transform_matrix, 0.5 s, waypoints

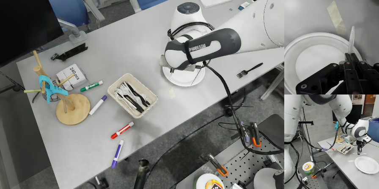R 613 25 99, 0 0 -100, 71 70 0, 7. Camera 265 411 827, 38 -24 -89, -53 -85 0
matrix: -0.705 0.709 0.004 0.613 0.709 0.705 -0.003 0.025 -0.005 0.001 -1.000 0.099; gripper: 0.007

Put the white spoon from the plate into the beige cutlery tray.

matrix: -0.991 0.131 -0.003 0.610 0.131 0.991 0.007 0.182 0.004 0.007 -1.000 0.107; gripper: 0.000
